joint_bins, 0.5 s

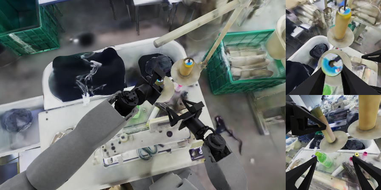R joints 42 9 -7 142 -15 -32 3, 364 -237 337, 93 2 -36, -10 -95 -31, 89. L joints 71 27 -92 -105 73 34 -1, 477 -218 381, 12 -77 -63, -98 -19 4, 34. Camera 329 -40 1041, 21 -14 -97, -55 -83 0

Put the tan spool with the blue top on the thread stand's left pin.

128 128 128 128 128 128 128 253 123 127 130 129 124 129 128 77
